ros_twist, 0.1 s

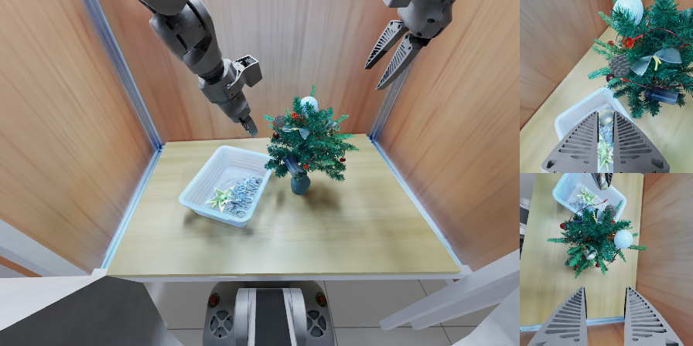R 434 -266 480, 30 14 -94, 94 14 32, 67. L 436 56 315, 40 -28 -87, -77 -61 -16, 25. Base. Head 0 45. Camera -114 27 679, 71 0 -71, 0 -100 -1

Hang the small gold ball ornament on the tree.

right_twist: {linear: {x: 0.001, y: 0.014, z: 0.010}, angular: {x: -0.01, y: -0.01, z: 0.03}}
right_gripper: {position: 0.069}
left_twist: {linear: {x: -0.048, y: -0.106, z: 0.102}, angular: {x: 0.15, y: -0.07, z: -0.38}}
left_gripper: {position: 0.018}
cmd_vel: {linear: {x: 0.000, y: 0.000}, angular: {z: 0.00}}
head: {pan: 0.00, tilt: 0.00}
